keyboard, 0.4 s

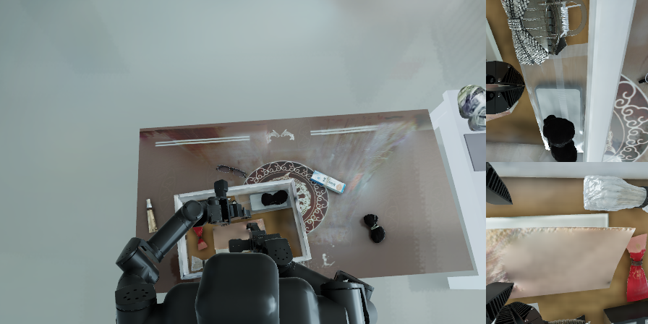R 8 1430 173, -26 96 13, -10 -16 98, 94. L 1 1432 280, 54 84 8, 83 -55 12, 0. Camera 1470, -1 94 34, 100 1 0

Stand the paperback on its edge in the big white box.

R> a1 f18 w3 i3 e1 j1 x4
